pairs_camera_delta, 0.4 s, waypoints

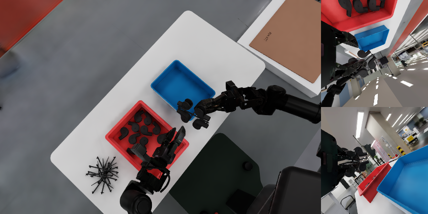R 160 8 890, -97 23 5, 21 77 60, 3. L 81 92 879, 48 -73 48, 52 -21 -83, 54. Camera 1098, -2 -23 -97

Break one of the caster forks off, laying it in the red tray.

R: rotation rx=+0.0 ry=+0.0 rz=-0.1 grip=-3 | L: position x=+28 y=-46 z=+27 rotation rx=+0.0 ry=-0.9 rz=+0.7 grip=+1
